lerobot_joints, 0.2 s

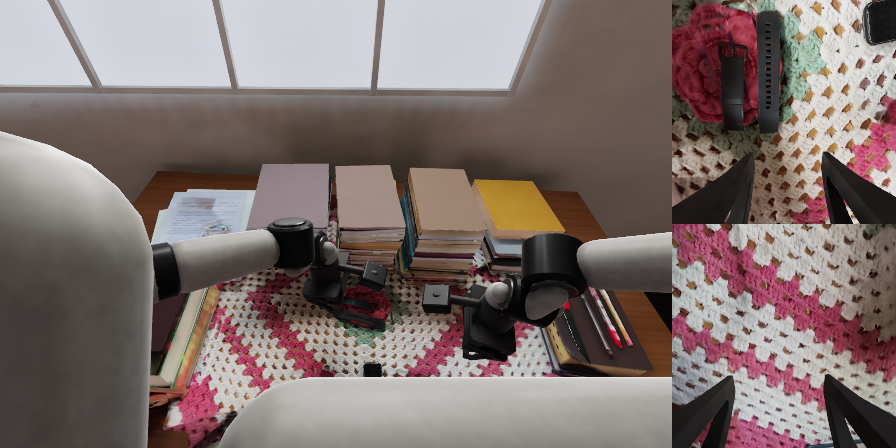R joints -58 60 -93 -119 32 49 -13, 319 -176 115, 3 9 -100, 96 -28 0, 57. L joints -36 42 -66 -110 -20 38 -60, 412 58 90, -6 -20 -98, -97 25 1, 43. Torso joints 720. Base. Camera 61 61 672, 69 0 -72, 0 -100 0
{"right_j1.pos": -57.7, "right_j2.pos": 60.3, "right_j3.pos": -92.8, "right_j4.pos": -119.0, "right_j5.pos": 32.0, "right_j6.pos": 49.2, "right_j7.pos": -13.1, "right_grip.pos": 63, "left_j1.pos": -35.5, "left_j2.pos": 42.2, "left_j3.pos": -66.5, "left_j4.pos": -110.3, "left_j5.pos": -19.7, "left_j6.pos": 37.8, "left_j7.pos": -59.9, "left_grip.pos": 48, "t1.pos": 720.0, "forward.pos": 0.0, "left.pos": 0.0, "turn_left.pos": 0.0}

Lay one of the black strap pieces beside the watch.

{"right_j1.pos": -59.1, "right_j2.pos": 65.4, "right_j3.pos": -93.0, "right_j4.pos": -118.9, "right_j5.pos": 30.9, "right_j6.pos": 44.7, "right_j7.pos": -16.2, "right_grip.pos": 65, "left_j1.pos": -34.8, "left_j2.pos": 39.4, "left_j3.pos": -66.3, "left_j4.pos": -107.7, "left_j5.pos": -20.6, "left_j6.pos": 36.1, "left_j7.pos": -60.2, "left_grip.pos": 48, "t1.pos": 720.0, "forward.pos": 0.0, "left.pos": 0.0, "turn_left.pos": 0.1}
